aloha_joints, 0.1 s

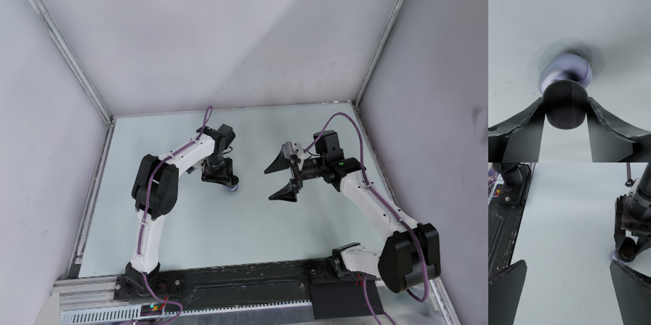R joints 14 68 52 -27 -74 -42, 216 -90 239, -4 98 -18, 100 4 -1, 85. L joints -33 126 102 -67 0 -114, 348 39 51, -1 0 -100, 99 -15 -1, 40. Camera -186 2 956, 56 -3 -83, -7 -100 -2
[-0.575, 2.204, 1.782, -1.163, 0.004, -1.995, 0.47, 0.249, 1.194, 0.900, -0.463, -1.297, -0.727, 0.99]

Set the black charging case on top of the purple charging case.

[-0.575, 2.213, 1.780, -1.162, 0.007, -1.994, 0.00, 0.249, 1.194, 0.900, -0.463, -1.297, -0.727, 1.00]
